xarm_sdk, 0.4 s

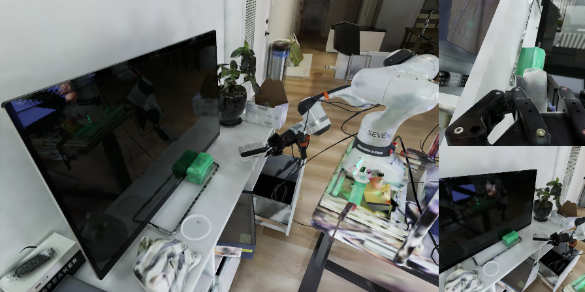R 400 37 610, 47 82 -32, 17 28 95, 33. Camera 12 960 1301, 49 -67 -56, -81 -58 0
arm.set_servo_cartesian([400.4, 36.9, 610.2, 108.8, -0.3, 150.0])
arm.set_gripper_position(319)

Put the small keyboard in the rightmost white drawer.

arm.set_servo_cartesian([394.8, 36.6, 609.0, 109.9, -0.3, 150.9])
arm.set_gripper_position(0)
